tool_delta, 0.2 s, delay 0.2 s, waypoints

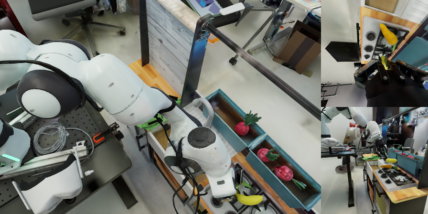R 254 832 131, 45 85 -27, 65 -10 76, 14. Camera 970, -1 87 50, 100 1 0

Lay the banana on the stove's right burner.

R460507553500497497486
